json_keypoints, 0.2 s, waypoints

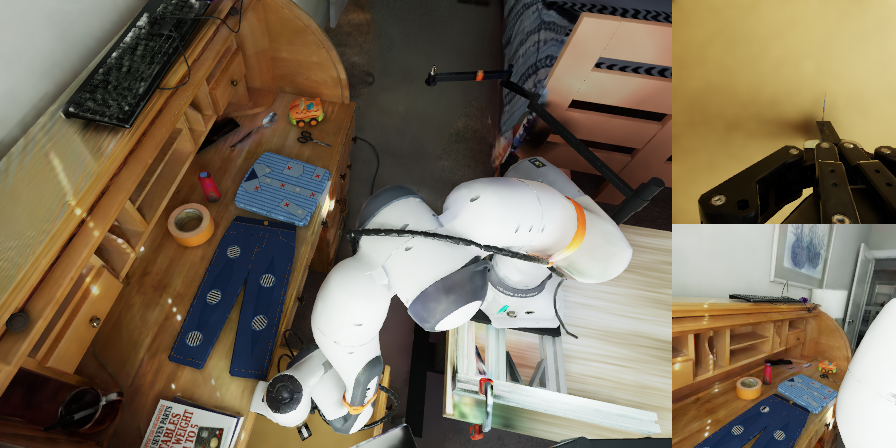R 435 364 -4, 1 1 -100, -67 74 0, 0. Camera 315 458 1109, 11 -52 -85, -98 -20 0
{"arm": {"points": [434.1, 363.2, 115.8, 442.1, 356.3, -4.2, 428.5, 371.4, -4.2]}}

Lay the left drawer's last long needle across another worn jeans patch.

{"arm": {"points": [422.6, 347.2, 200.1, 429.5, 340.0, 80.1, 416.0, 354.9, 80.1]}}
